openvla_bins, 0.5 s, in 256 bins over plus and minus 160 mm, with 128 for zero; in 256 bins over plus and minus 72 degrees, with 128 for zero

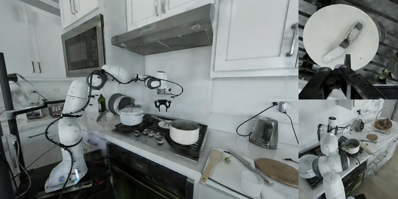R 124 101 997, 9 93 35, -98 1 22, 57. Camera 459, -1 -99 -16

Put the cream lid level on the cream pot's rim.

149 148 155 134 180 136 168
